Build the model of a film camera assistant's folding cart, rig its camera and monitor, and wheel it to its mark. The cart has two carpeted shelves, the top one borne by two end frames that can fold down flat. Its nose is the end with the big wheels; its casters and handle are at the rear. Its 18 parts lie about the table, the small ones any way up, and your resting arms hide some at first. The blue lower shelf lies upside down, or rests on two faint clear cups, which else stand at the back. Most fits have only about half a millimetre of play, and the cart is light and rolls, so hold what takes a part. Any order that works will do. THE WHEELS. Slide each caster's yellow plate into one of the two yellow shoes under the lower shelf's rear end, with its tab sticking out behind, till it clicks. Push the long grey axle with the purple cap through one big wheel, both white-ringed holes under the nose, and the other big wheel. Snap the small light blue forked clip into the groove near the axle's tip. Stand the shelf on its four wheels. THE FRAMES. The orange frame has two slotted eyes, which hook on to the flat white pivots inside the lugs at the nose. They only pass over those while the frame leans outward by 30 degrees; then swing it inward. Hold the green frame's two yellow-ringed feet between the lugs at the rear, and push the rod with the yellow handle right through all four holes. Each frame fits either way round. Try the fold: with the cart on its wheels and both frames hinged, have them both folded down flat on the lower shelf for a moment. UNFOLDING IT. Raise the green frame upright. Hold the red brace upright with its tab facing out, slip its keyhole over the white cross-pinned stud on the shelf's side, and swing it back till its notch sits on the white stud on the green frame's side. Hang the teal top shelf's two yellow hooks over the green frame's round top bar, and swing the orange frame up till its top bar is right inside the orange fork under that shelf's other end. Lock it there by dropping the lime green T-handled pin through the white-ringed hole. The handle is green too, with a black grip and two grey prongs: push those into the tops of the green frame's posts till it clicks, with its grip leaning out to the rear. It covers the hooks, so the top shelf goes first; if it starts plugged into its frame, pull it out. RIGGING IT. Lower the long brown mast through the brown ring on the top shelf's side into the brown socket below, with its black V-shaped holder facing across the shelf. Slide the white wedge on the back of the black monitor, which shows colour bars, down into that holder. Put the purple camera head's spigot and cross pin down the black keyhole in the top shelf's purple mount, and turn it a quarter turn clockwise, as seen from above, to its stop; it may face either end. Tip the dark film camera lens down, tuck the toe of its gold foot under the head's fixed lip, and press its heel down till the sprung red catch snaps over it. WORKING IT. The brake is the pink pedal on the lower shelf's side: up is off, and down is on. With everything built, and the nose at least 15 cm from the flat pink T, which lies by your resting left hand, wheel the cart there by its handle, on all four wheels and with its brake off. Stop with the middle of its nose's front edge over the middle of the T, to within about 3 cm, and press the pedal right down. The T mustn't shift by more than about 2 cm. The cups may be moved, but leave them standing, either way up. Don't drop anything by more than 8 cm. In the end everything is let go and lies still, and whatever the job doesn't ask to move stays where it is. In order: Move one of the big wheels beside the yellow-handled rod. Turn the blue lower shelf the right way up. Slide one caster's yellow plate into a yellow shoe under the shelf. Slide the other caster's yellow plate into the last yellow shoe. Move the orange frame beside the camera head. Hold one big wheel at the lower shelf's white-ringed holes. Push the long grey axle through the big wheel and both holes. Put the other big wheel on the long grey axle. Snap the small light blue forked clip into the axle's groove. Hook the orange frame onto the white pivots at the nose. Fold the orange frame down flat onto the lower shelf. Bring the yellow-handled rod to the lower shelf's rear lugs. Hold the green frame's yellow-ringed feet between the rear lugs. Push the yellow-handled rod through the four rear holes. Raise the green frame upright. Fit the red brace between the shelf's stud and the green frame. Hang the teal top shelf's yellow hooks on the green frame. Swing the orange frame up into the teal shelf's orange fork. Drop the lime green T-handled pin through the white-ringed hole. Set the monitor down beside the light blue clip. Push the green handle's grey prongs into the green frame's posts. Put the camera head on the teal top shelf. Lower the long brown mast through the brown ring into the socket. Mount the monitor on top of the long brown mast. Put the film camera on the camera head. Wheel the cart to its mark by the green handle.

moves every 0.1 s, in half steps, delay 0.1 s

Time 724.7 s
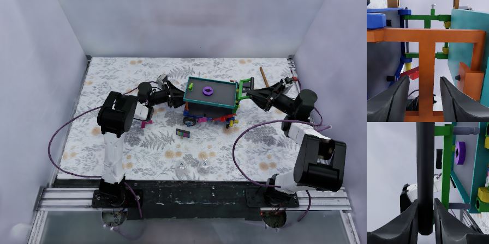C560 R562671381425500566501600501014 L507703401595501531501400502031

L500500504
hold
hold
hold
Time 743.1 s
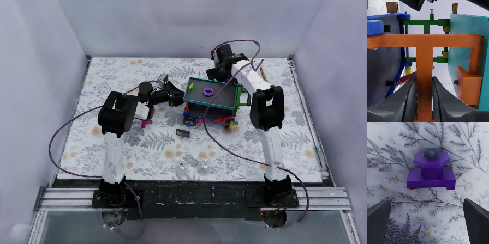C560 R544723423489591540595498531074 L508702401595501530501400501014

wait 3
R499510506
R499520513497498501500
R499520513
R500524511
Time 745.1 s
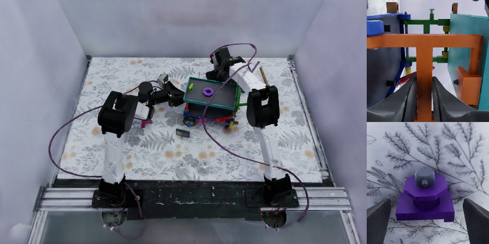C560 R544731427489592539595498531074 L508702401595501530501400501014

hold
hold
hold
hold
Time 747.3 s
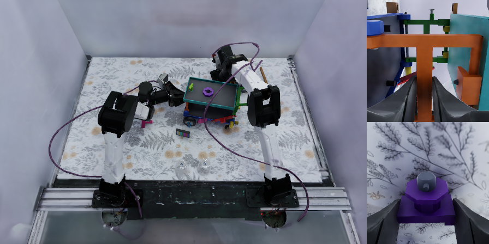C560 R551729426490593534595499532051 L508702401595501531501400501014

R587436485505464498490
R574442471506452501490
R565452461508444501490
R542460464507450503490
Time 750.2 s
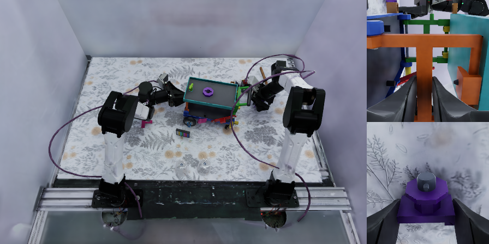C560 R590731402463591518540498592051 L508702401595501531501400501014

R494520489499494502490
R494520489
R494520489497494501490
R494520489497494501490
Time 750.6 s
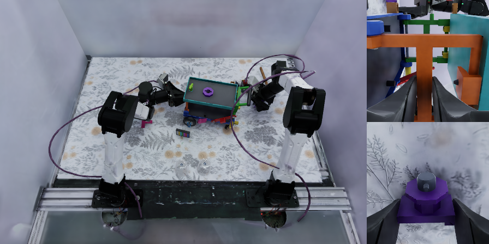C560 R590731402463591518540498592051 L508702401595501531501400501014

R494520489497494501490
R494520489497494501490
R494520489497494501516
R494520489497494501516
R497520488497494501515
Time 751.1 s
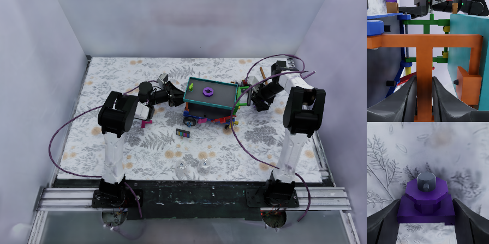C560 R590732402463591518539498592064 L508702401595501531501400501014

R496510489
R497510488
R497510488
R497510488
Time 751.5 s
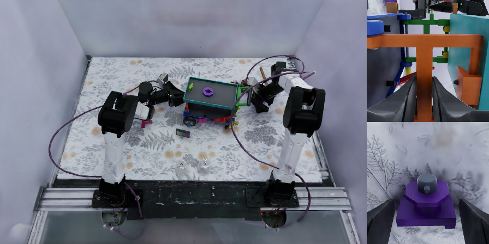C560 R590732402463591518538497592065 L508702401595501531501400501014

R499502487
R502494486
R505480485
R507468483
R507456483
R512446483
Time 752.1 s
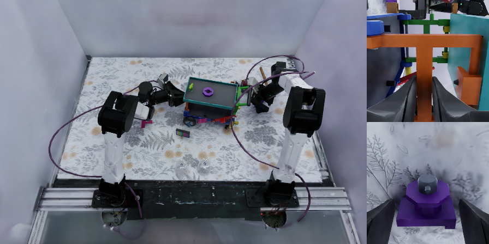C560 R590732401463591516537498593065 L508702401595501531501400501013

R510446491
R508446501
R504450506506502501500
R503452508507502499500
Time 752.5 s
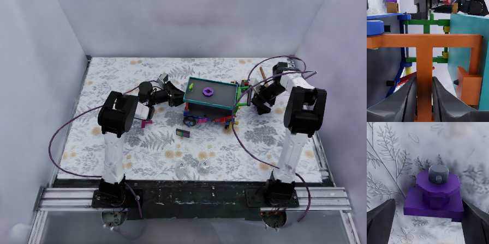C560 R591732399462592513537502593065 L508702401595501531501400501013

R503452508507502499500
R503452508507502499500
R503454508509502500500
R502462505507502499500
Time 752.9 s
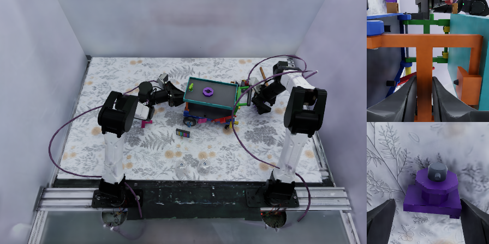C560 R591729399462592514537500593065 L508702401595501531501400501013

R503476503
R501492503
R500506500
R501510498
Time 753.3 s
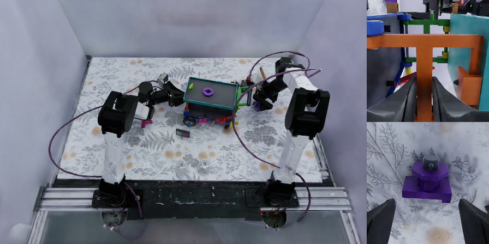C560 R591724400463591517537497593065 L508702401595501531501400501013

R501510498
R501510498
R501510498
R501510498
R501508498
R499508497
R499508497
R502490496497500501509
R504472495497500501509
R508460497492512503507
R509450500489526504500
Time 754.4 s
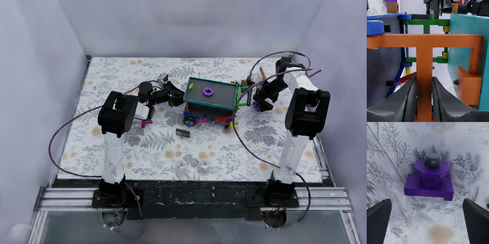C560 R592722400463591517538498592074 L508702401595501531501400501013

R505462498483538508500
R501482492478546510500
R498498488474550510500
R498504490474554510500
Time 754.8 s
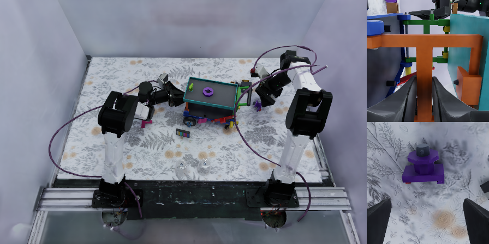C560 R593717401463591518555505583074 L508702401595501531501400501013

R498500495476554509500
R499496497476556509500
R500494500478556510500
R502496501478556510500
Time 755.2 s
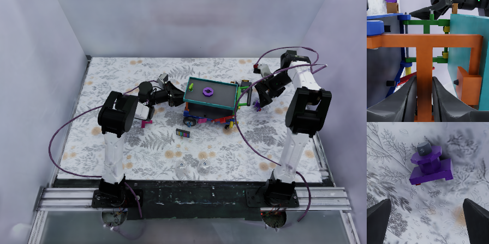C560 R593717400464592517574517566074 L508702401595501531501400501013

R501498498478556510500
R501498498478554510500
R500496500479554508500
R499496502479554508500
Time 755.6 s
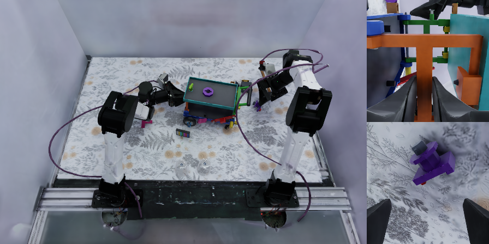C560 R593717400464592517587526542074 L508702401595501531501400501013

R499496502479554508500
R499498502479556508500
R499498502479556508500
R501498503479556508500
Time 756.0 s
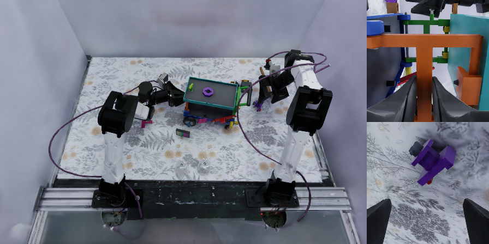C560 R593717400465592517593533516074 L508702401595501531501400501013

R500496504479554508500
R502496505479554508500
R500496504479554508500
R500498504479556508500
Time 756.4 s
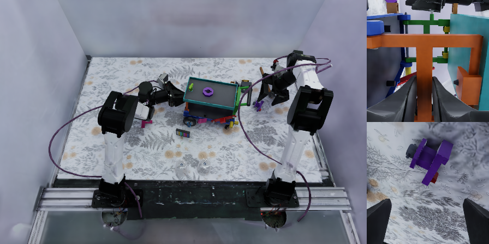C560 R593717400465592516592537488074 L508702401595501531501400501013

R501498503479556508500
R500498504479556508500
R501500503479554508500
R501502503479554508500
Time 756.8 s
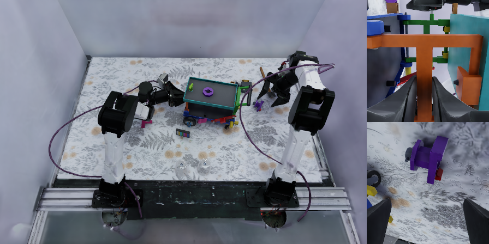C560 R594716401466592517584538461074 L508702401595501531501400501013

R500504500479554508500
R501504498476556509500
R500506496476556509500
R500506496476556509500
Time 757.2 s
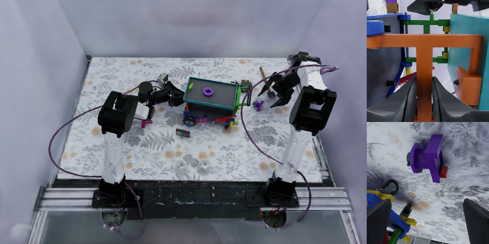C560 R594716402466593517569537437074 L508702401595501531501400501013

R499506493476554509500
R499502497479554508500
R500498500481554509500
R500496500482556507500
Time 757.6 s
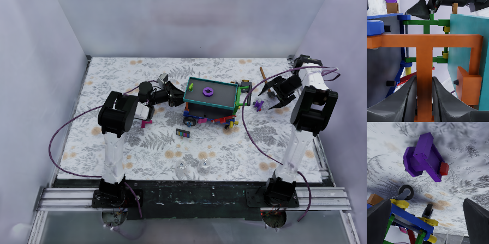C560 R594718401465593513548530418074 L508702401595501531501400501013

R502492501484556506500
R501486503484556506500
R502480505487556505500
R503476508489556504500
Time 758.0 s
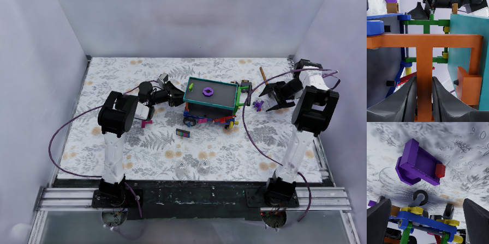C560 R595720401465593511524521405074 L508702401595501531501400501013

R504478506489556506500
R502478505487556505500
R504480506487556505500
R503482503487556505500
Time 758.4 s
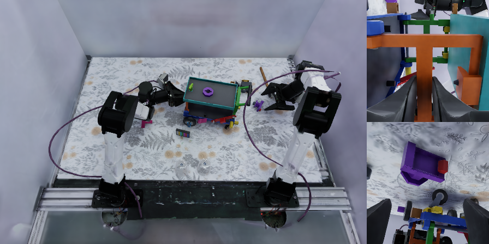C560 R595720401465593512498512401074 L508702401595501531501400501013

R503482503487554505500
R503482503487556505500
R505490504487554505500
R506498501487554505500
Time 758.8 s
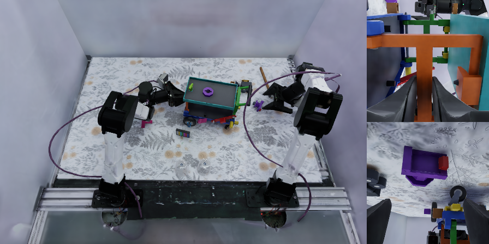C560 R596720401466593513472503404074 L508702401595501531501400501013

R508502501492540503500
R510504502497526501500
R509502504503514499500
R507502503505508498500
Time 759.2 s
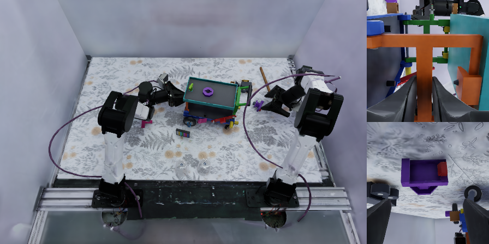C560 R597722401466593513457497410074 L508702401595501531501400501013

R504506502503504499500
R503504499
hold
hold
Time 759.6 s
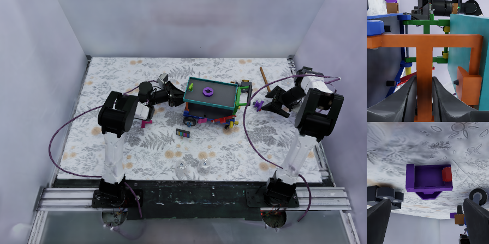C560 R598723401466593515456498410074 L508702401595501531501400501013

hold
hold
hold
R501496498
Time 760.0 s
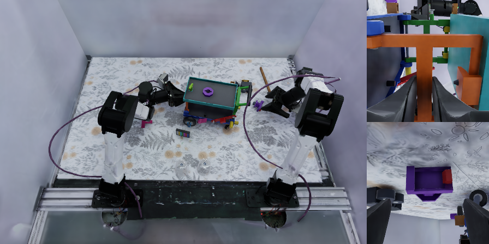C560 R597724401466593514455497410074 L508702401595501531501400501013

R502492501
R501492503
R501492503
R499492502
R500494500
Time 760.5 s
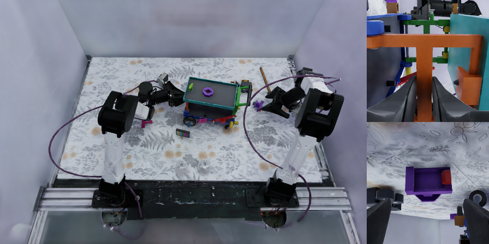C560 R598724401466593515455498411074 L508702401595501531501400501013

R500498500
hold
hold
hold
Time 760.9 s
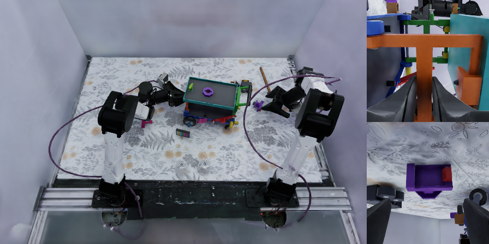C560 R598723401466593515455499411074 L508702401595501531501400501013

R498516499
R494530499501500498500
R494528499
R493532501
R497526507
R495530507
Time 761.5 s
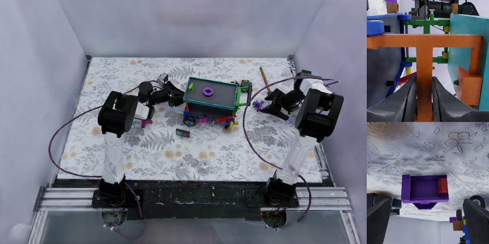C560 R598727400467593516455499411074 L508702401595501531501400501013

R493530506
R492526503
R490528502
R488532502
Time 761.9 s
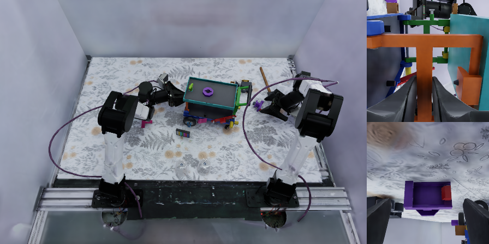C560 R598729401467593517454500411074 L508702401595501531501400501013

R487534501
R487534501
R487532501
R487530499494498499500
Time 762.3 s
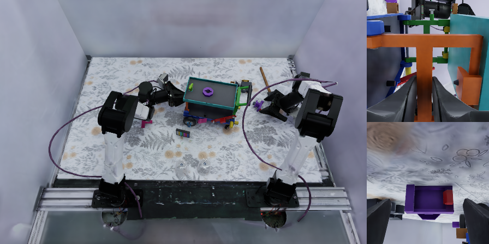C560 R598730401468593518454502411074 L508702401595501531501400501013

R487530499494498499500
R488528497494498499500
R487528494493498501500
R487528494493498501500
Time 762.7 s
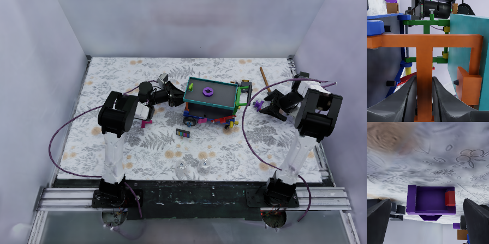C560 R597730402469593519454502411074 L508702401595501531501400501013

R489526495493498501500
R493520497495498502500
R496510498
hold
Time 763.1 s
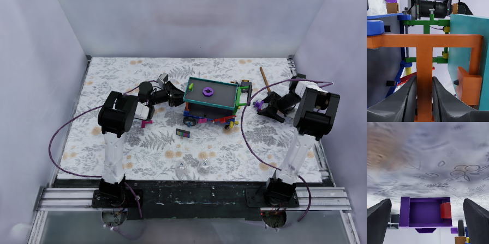C560 R596734401468593515455499411074 L508702401595501531501400501013

R502496501
R502496501
R502496501
R502496501
R502496501
R502496501
R502496501
R502496501
R501496503
R501496503501500498460
R501496503501500498460
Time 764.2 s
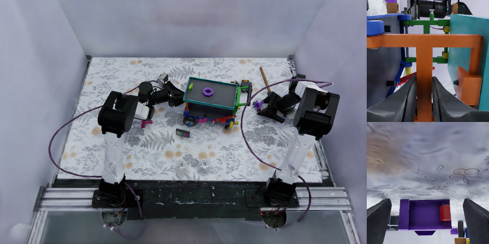C560 R596734401468593515455499411064 L508702401595501531501400501013

R501496503501500498460
R501496503501500498460
R501496503501500498460
R501496503503500499460
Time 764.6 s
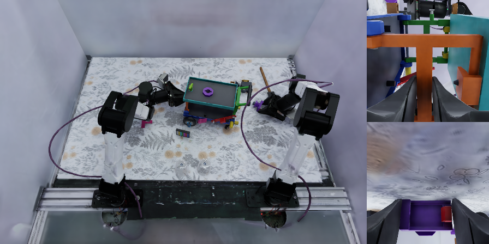C560 R596734401468593515455499411050 L508702401595501531501400501013

R501496503
R501496503
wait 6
R501478498
R501460498
R498420499505500498490
R496388500512500497490
R494358504519500495490
